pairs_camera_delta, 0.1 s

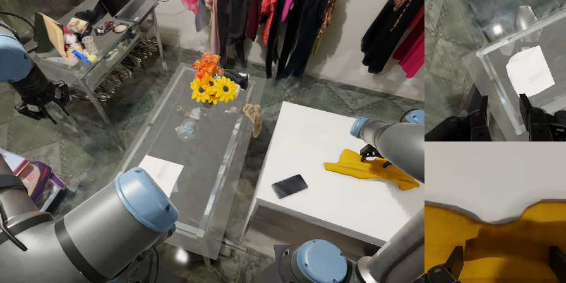R 722 98 1059, 2 57 82, 94 28 -21, 88. L -456 -76 699, 2 57 82, 65 -63 42, 36. Camera 1031, -2 -56 -83

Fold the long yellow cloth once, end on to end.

R: position x=-6 y=-12 z=-24 rotation rx=+0.1 ry=+0.1 rz=+0.0 | L: position x=+0 y=+0 z=+0 rotation rx=+0.1 ry=+0.0 rz=+0.0 grip=-1
